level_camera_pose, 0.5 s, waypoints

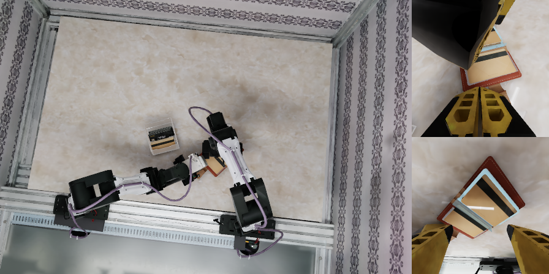R 56 1407 190, 1 100 -7, 100 -1 -1, 87. L -29 1439 158, 67 65 37, 48 1 -88, 0. Camera 1451, 0 98 18, 100 0 0
R514852297501600493600499499087 L493860290567565537548501412000

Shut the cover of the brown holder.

R518850303501600498589500545088 L492859289566565536548501412000
